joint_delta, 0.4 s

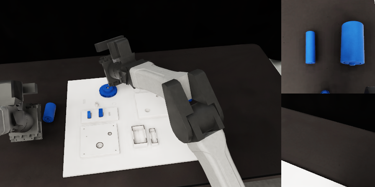R joints 21 145 118 -7 0 0, 615 -9 32, 78 30 -55, 37 -93 0, 13. L joints -1 104 61 -10 0 0, 415 242 16, 59 -2 -80, -3 -100 0, 32. Camera -121 10 706, 69 -12 -71, -16 -99 0

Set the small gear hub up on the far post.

R500500496510500500487 L501515517532497498499
